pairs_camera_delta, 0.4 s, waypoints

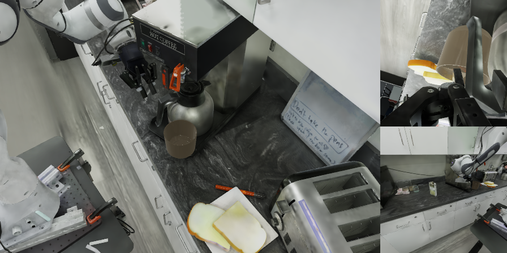R -138 -114 968, 41 91 8, 70 -37 61, 34. Camera 830, 0 -64 -77

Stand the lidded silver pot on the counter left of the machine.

position x=+16 y=+4 z=+10 rotation rx=-1.1 ry=+7.3 rz=+0.3 grip=+1
